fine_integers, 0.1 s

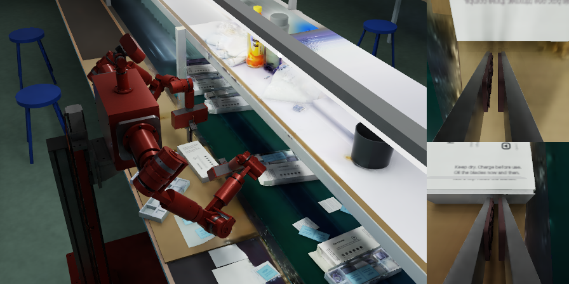R 350 -25 29, -5 65 -76, 100 9 0, 4. L 327 274 39, 0 7 -100, -100 -9 -1, 4. Camera -258 -1452 1267, 31 76 -56, 93 -38 0
35048,-2540,2910,-17186,-18797,-6402,378,32656,27375,3886,-22794,20834,747,440

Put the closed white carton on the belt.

35115,-2554,2803,-17217,-18896,-6360,387,32426,26975,3709,-22717,20919,782,337
